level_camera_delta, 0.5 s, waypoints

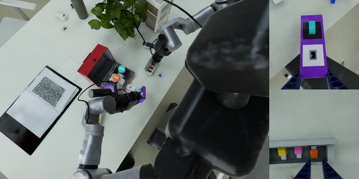R 141 867 446, -15 98 10, 52 -1 85, 19. L 34 768 161, 60 74 29, 59 -66 47, 40. Camera 918, 0 96 27, 100 0 0

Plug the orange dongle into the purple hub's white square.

R501523495500500500499 L500500500500500500460
